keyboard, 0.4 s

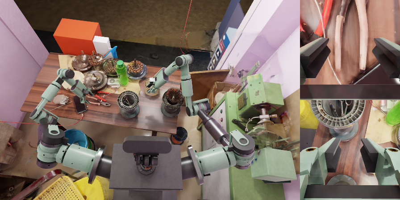R 17 1088 649, -50 86 -2, -6 -1 100, 30. L -447 1316 684, 33 94 -9, -27 0 -96, 62. Camera 1345, 2 89 46, 100 -2 0

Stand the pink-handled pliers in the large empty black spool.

L> d1 f13 z2
